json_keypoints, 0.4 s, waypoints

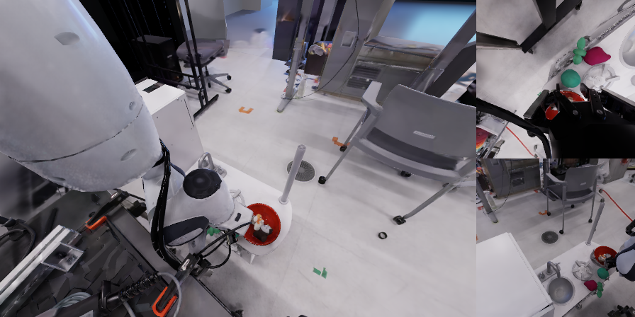R 499 -81 115, 7 -3 -100, 55 84 2, 54. Camera 393 -235 719, 48 41 -77, 61 -79 -5
{"arm": {"points": [489.7, -77.2, 234.3, 478.2, -111.6, 114.1, 519.0, -49.6, 115.3]}}

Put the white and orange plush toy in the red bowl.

{"arm": {"points": [498.4, -75.4, 206.9, 488.6, -103.1, 84.8, 532.8, -43.6, 90.3]}}
